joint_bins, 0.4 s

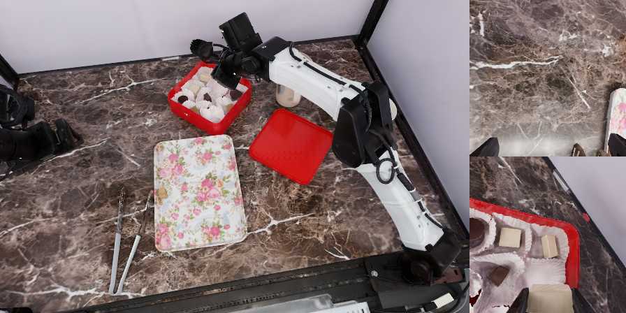R joints 34 150 140 -35 -1 -30, 575 -51 96, 59 38 -71, 76 -56 34, 36. L joints -7 86 65 -41 8 -22, 359 331 141, 44 -21 -88, 14 -95 29, 95. Camera -35 4 716, 48 -8 -88, -16 -99 0

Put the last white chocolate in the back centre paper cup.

128 129 131 126 128 127 0 128 128 128 128 128 128 255
